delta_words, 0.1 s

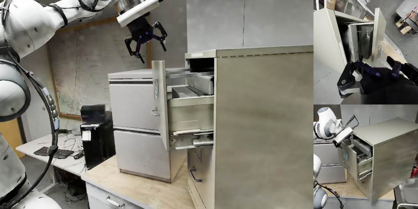R -7 -7 752, 40 89 20, -90 42 -9, 88. Camera 750, -1 23 97, 100 6 0

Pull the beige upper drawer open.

R right 3 down 39 tipaway 1 ccw 1
